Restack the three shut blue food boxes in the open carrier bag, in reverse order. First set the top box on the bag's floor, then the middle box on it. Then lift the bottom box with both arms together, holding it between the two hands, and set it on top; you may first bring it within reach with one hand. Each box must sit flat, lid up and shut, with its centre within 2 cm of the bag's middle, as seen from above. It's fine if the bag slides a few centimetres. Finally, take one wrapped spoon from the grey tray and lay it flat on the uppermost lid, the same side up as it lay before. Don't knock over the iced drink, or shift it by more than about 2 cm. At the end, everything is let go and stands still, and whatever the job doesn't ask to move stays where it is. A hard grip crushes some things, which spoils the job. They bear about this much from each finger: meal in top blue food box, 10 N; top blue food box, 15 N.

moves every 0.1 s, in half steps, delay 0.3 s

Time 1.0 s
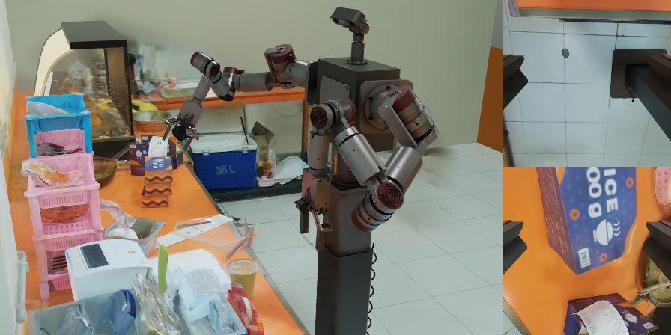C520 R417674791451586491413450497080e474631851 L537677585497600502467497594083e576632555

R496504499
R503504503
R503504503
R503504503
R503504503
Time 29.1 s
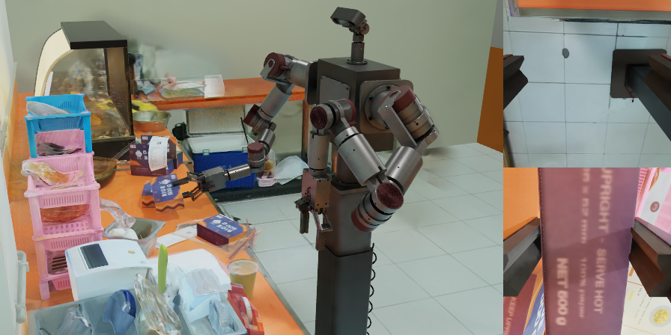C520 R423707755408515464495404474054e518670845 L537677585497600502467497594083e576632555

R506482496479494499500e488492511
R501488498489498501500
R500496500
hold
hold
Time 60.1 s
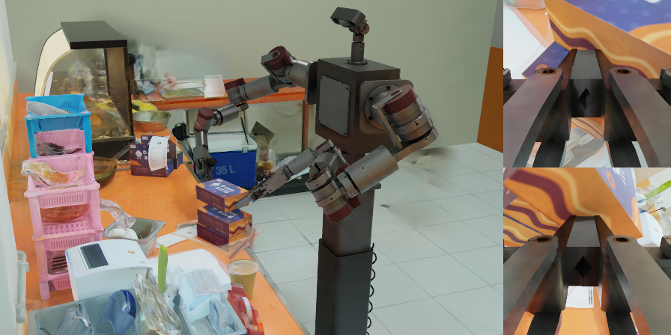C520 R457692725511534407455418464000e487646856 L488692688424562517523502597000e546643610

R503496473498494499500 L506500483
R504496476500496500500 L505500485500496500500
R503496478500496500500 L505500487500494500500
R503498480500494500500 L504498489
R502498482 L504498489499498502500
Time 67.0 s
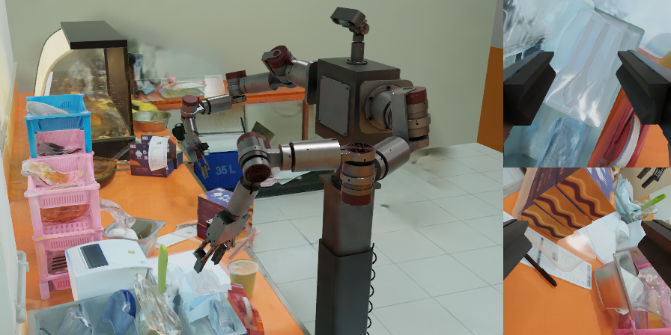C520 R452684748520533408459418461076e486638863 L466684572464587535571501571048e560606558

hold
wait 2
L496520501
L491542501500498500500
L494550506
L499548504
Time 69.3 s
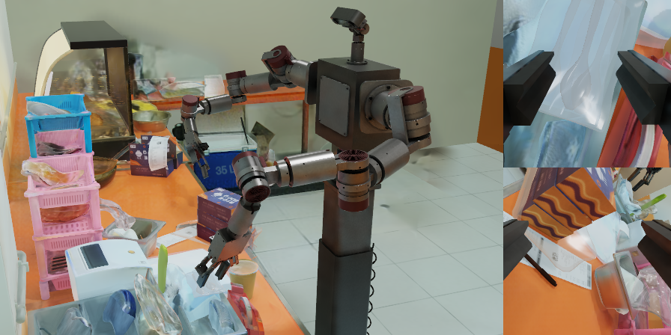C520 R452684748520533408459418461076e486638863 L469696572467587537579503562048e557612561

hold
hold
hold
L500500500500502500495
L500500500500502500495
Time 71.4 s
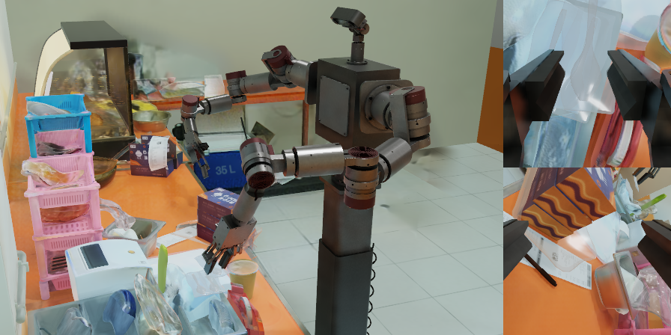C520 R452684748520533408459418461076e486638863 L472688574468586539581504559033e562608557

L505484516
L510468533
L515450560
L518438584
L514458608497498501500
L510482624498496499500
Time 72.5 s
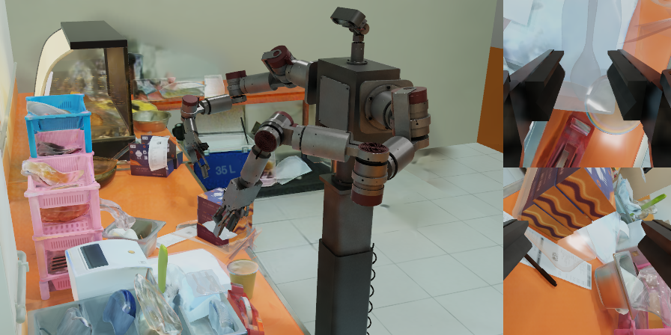C520 R452684748520533408459418461076e486638863 L477677609467587537577501564033e565605555

L509500653497500501500e429516571
L511500658499498502500
L511500658500498500500
L511500658500500500500
L512500656500500500500
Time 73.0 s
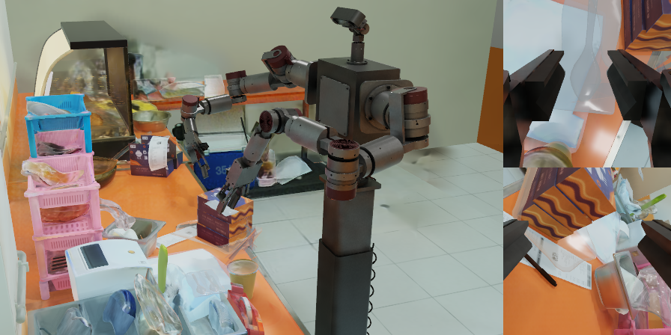C520 R452684748520533408459418461076e486638863 L478676647465587535572501569033e550606568

L508516630
L507532604499502502500
L505536572e484528564
L505534553e492530548
L504520527
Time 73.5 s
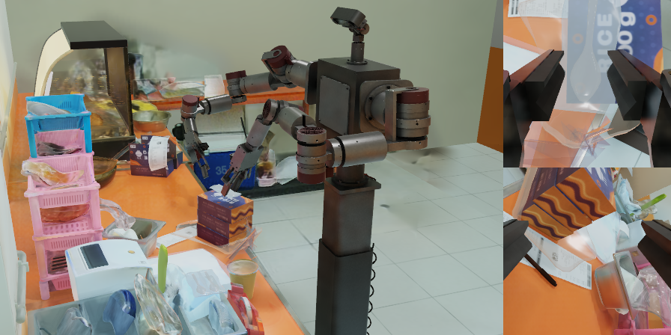C520 R452684748520533408459418461076e486638863 L480677681465587535571501571033e536605592

L505506510
hold
hold
L499508502
L499514504
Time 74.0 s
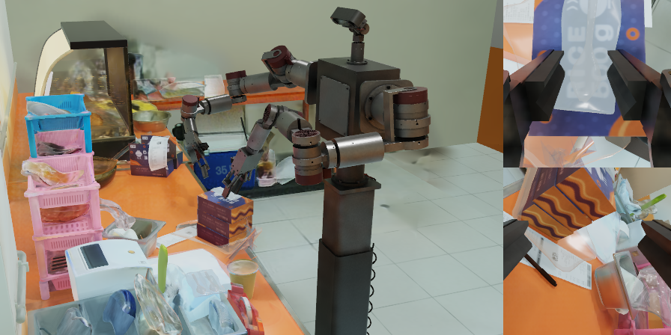C520 R452684748520533408459418461076e486638863 L480684691464587534570501571033e534610601

L501516504
L501514504500502500500
L501508504500502500515
L501504503500502500515
L502502501500500500511
hold
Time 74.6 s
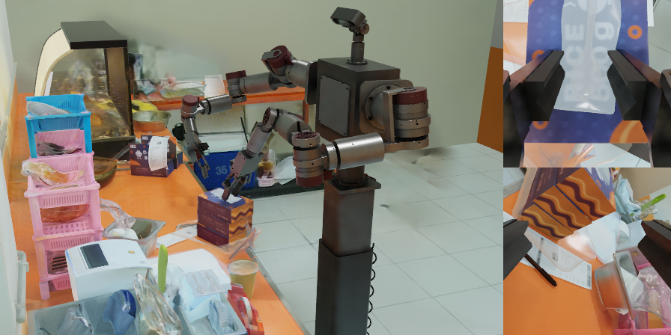C520 R452684748520533408459418461076e486638863 L480686692464587534571501571035e534611602

hold
hold
hold
L503476497500500500511
L507452492500500500511
L520422477499500502520
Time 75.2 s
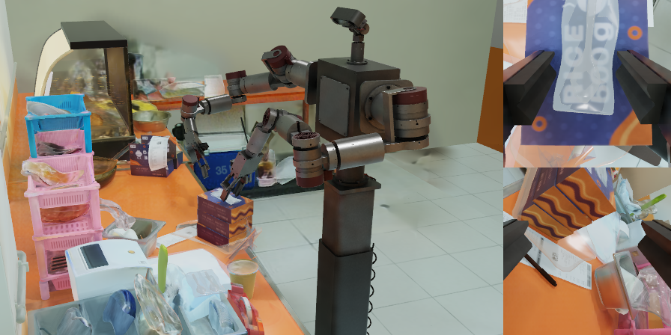C520 R452684748520533408459418461076e486638863 L480687692464587534571501571047e534611601

L536404464499500502514
L529418465500500500514
L517440474500500500507
L507470486499500502505
L501490496
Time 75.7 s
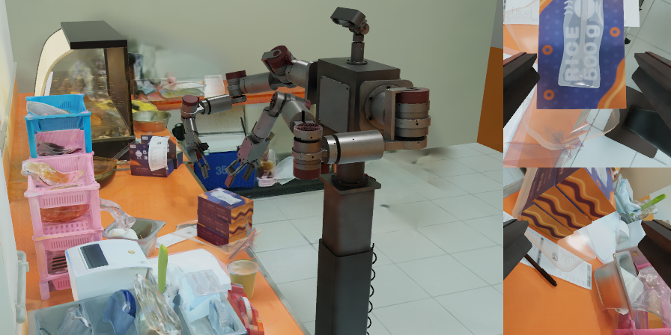C520 R452684748520533408459418461076e486638863 L486671688465587535571501570070e534604597

hold
hold
hold
hold
hold
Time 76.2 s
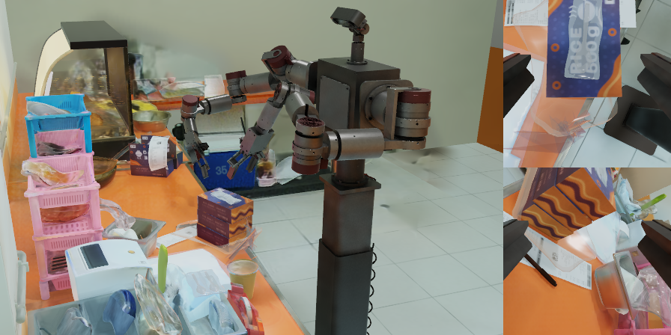C520 R452684748520533408459418461076e486638863 L488665686464587535571501570076e535600594

hold
hold
hold
hold
hold
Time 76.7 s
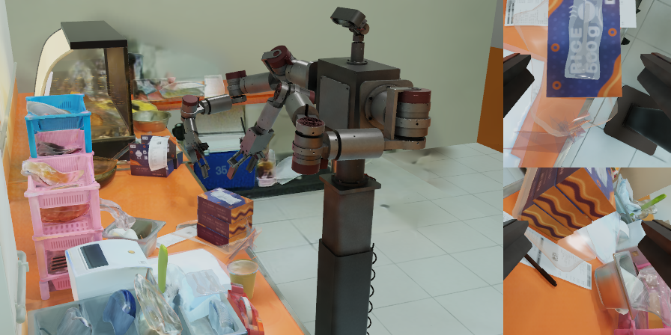C520 R452684748520533408459418461076e486638863 L488665686464587535571501570076e535600594

hold
hold
hold
hold
hold
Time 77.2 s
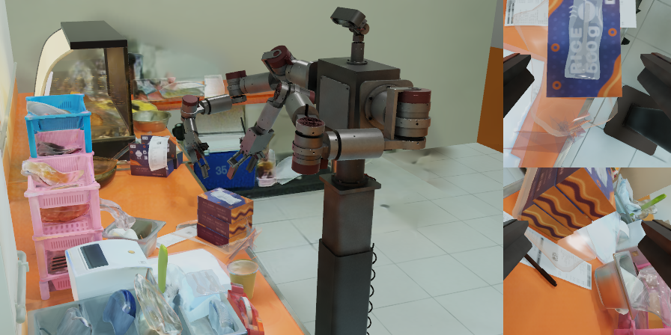C520 R452684748520533408459418461076e486638863 L488665686464587535571501570076e535600594

done
